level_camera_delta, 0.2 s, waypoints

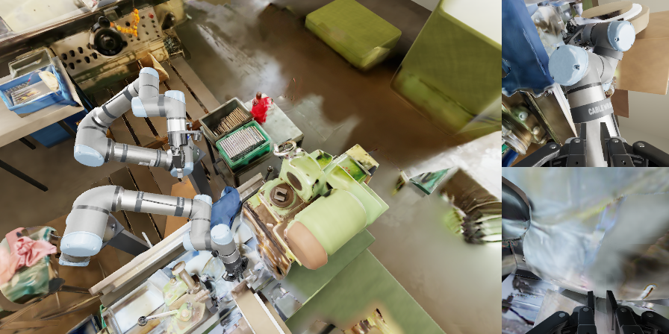R -60 1285 104, 19 88 -43, 73 17 67, 18. L -286 971 458, 5 50 -87, 8 -87 -49, 18. Camera 1599, -1 89 45, 100 1 0

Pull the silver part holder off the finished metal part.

R502512495499500500501 L500500500500500500500
